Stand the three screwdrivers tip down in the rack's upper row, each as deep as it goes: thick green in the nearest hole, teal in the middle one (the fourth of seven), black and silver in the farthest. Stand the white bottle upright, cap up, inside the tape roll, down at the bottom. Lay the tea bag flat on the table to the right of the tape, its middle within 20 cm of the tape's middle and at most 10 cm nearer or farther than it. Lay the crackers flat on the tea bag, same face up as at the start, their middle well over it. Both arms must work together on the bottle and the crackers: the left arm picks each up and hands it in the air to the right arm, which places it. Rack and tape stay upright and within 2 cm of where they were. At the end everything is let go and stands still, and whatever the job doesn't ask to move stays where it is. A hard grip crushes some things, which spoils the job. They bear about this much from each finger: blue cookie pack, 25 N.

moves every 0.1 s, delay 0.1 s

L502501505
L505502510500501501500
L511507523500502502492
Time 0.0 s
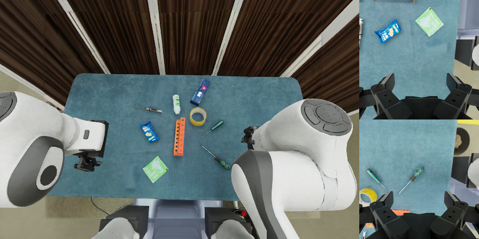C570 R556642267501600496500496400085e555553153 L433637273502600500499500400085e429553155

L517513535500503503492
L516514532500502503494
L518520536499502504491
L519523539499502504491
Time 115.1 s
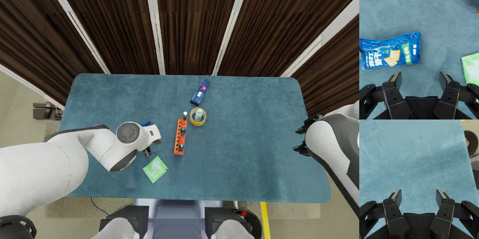C570 R607645279502600501462502407058e562547173 L456705290496600509542509410062e430553224

R521484464498496503500 L499497499
R524484463498496503500 L500498499
R519485467499496503500 L500499498
R517486470499496503500 L500500498
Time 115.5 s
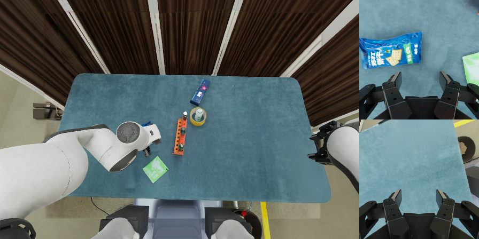C570 R616642273502600501462502407058e561547169 L455704290495599509542510410062e431552223

R512488473499496502500 L500501497
R510489475498496502500 L500501497
R507490476498496503500 L500501497
R505491478498496503500
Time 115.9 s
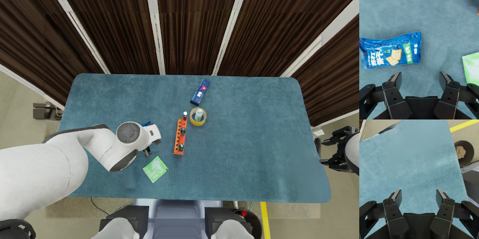C570 R623640268502600501462502408058e561548167 L455704290495599509542510410062e431552223

R503491480499496503500
R499492482499496503500
R498493483499496503500
R497493482499496503500
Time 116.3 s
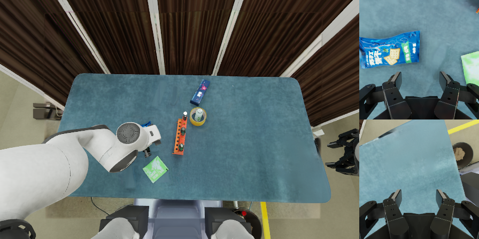C570 R626640266502600501462502408058e562548167 L455704289495600509542510410062e431552223

R498493482498496503500
R499493481498496503500
R498493483499496503500
R496493485499496503500
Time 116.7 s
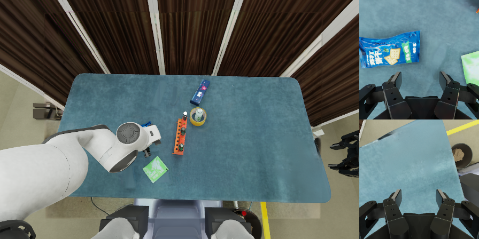C570 R628640264502600501462501408058e562548167 L455704289495599509542510410062e431552223

R494493486499496503500
R492493487499496502500
R492494487499496502500
R491494487499496503500
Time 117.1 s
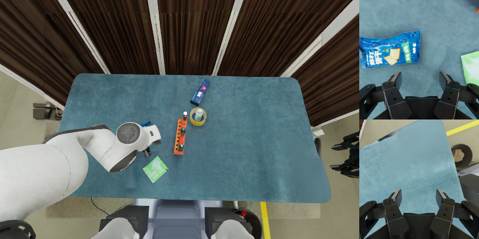C570 R629639264502600501462501407058e562548167 L455704289495599509542510410062e431552223

R492494489499497502500
R493495492
R495497496
R496500499
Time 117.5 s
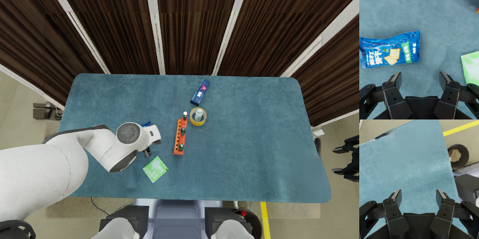C570 R628637261500600500465500406058e561549164 L455704289495599509542510410062e431552223

R497503500
R498505501
R499504501
R500502501
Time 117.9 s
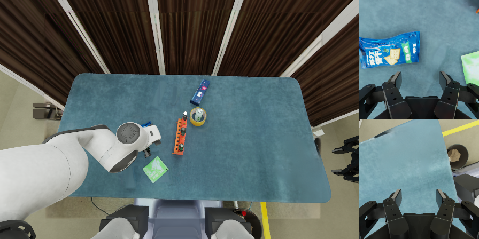C570 R627637260500600499466499406058e560549163 L455704289495599509542510410062e431552223

R501501502
R502500502
R501500503
R501500503
R501500503
R501500503
R501500503
R501500502
hold
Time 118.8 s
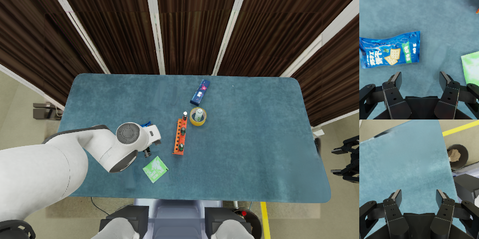C570 R627638261500600500466500406058e560549163 L455704289496599509542510410062e431552223

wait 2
L499500500504500502500
L499501499508500503500
L497502497514499507500
L496503495519499509500
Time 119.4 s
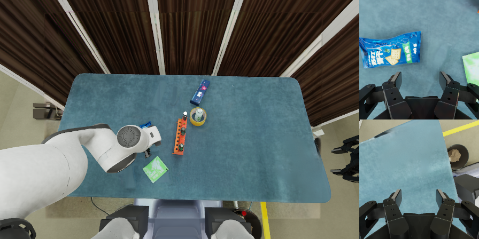C570 R627638261500600500466500406058e560549164 L455704289494599514541515410062e431552223

L498503493519499509500
L499503493519499509500
L501502495515499507500
L502503496511498506500
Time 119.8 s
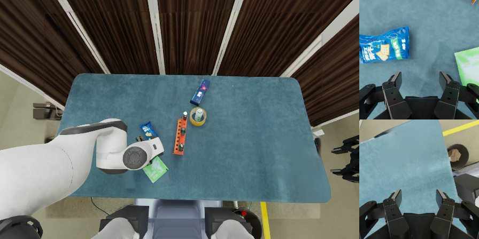C570 R627638261500600500465500406058e560549164 L456706284489596526539528413062e433552223

L502503497508498505500
L501504495506498504500
L501505492505499504500
L502506489504499504500
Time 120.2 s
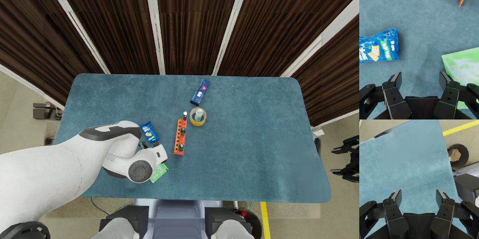C570 R627638261500600500465500406058e560549164 L459708279488594531540533415062e435552223

L505504484504499504500
L508504477503500504500
L510503472503500504500
L511502470504500504500
